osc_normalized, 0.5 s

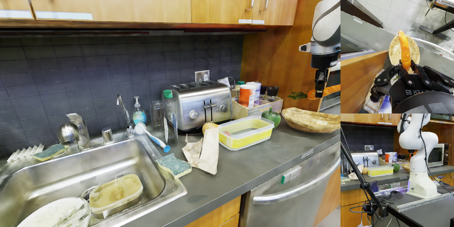R 408 -301 178, 2 -26 -97, -37 90 -25, 33. Camera 80 531 366, 86 -38 -35, -43 -90 -6

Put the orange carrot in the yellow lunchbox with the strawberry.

[0.111, 0.377, 0.001, 0.042, -0.092, -0.543, 1.00]
